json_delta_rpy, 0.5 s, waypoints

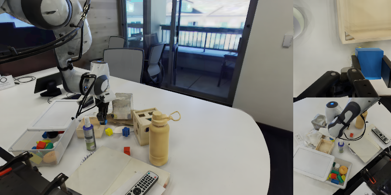R 608 88 99, 3 10 -99, 90 43 7, 30. Camera 7 -536 648, 78 45 -44, 50 -87 -1

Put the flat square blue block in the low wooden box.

{"arm": {"position": {"x": 2.6, "y": 78.1, "z": -4.1}, "rotation": {"roll": -1.1, "pitch": 3.0, "yaw": 5.0}, "grip": 0.00}}
